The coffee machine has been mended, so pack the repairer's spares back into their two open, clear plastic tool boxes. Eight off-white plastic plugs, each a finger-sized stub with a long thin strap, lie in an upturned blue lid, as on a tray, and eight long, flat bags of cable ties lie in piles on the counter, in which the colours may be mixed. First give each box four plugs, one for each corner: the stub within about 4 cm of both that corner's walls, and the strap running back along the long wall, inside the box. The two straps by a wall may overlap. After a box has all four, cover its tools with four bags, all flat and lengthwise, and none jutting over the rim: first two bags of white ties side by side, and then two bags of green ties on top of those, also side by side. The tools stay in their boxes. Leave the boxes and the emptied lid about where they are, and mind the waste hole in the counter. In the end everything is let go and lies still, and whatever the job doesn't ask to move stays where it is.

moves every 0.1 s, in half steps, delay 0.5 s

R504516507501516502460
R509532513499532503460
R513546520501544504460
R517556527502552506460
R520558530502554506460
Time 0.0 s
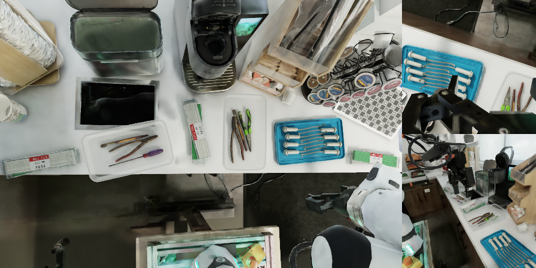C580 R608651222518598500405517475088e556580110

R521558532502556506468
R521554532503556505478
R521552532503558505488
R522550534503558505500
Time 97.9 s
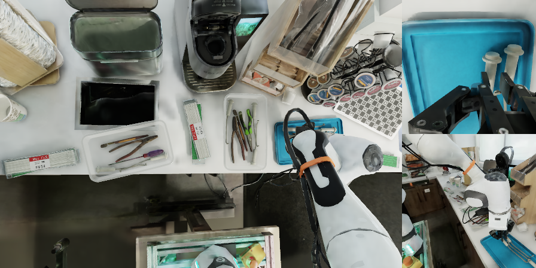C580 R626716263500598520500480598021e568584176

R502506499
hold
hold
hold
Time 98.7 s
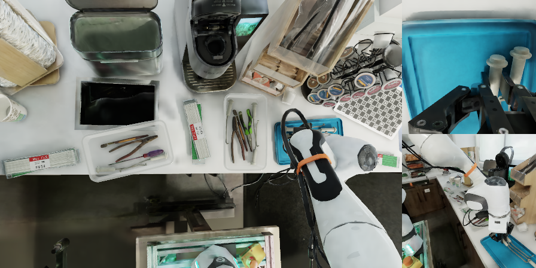C580 R626719263500598519500481598021e569585178

R500500500500500500486
R500500500500500500486
R498484489
R499470479
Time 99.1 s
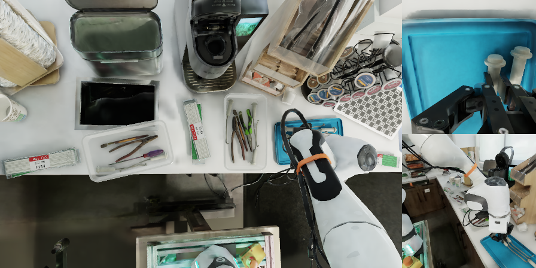C580 R626719263500598519499481598015e569585178

R489442476500492500490
R479418471500482500490
R461406466501468502490
R447406463499458503490
R435418459501452504490
R427432457499450503490
R417450456499448503490
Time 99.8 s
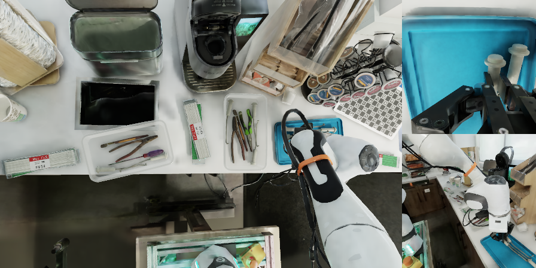C580 R626715263501598520495480598015e568584175

R409462456499446503490
R405474457499446503490
R405480457499446503490
R405486457499446503490
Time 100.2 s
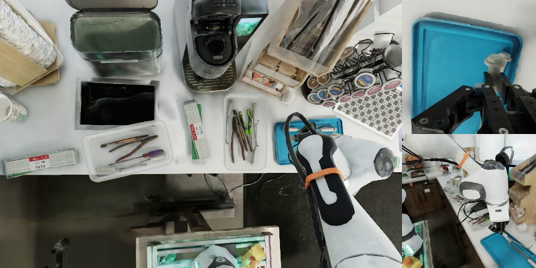C580 R621704262496598521475478594015e566579166

R407488456499446503490
R408490457499446503490
R408490457501446504490
R408490457501446504490
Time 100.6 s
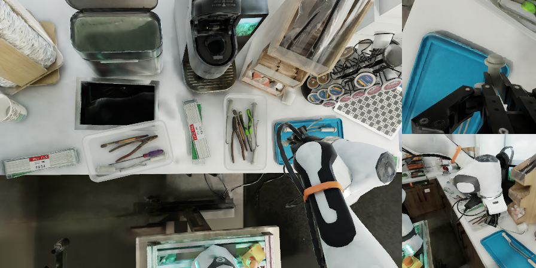C580 R611700259491597521454477586015e564577159

R408488457501446504490
R408488457501446504490
R407488460499446506490
R409490459499446506490
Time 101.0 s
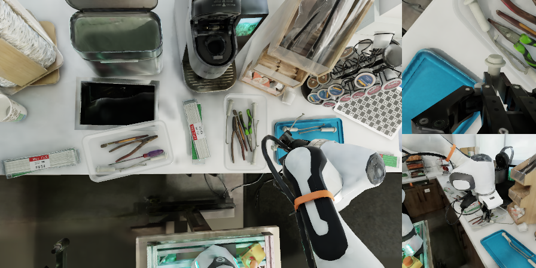C580 R599700256485597518433476570015e562576154

R412492460498446504490
R412496460499446503490
R413500459499446503490
R421514459498450504490
